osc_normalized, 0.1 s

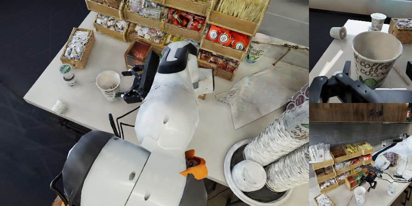R 556 256 98, -26 90 -35, 96 29 1, 88. Camera 196 -82 848, 41 22 -88, 46 -89 0

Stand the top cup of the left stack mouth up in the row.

[-0.013, -0.084, 0.048, -0.110, -0.046, -0.002, -0.99]
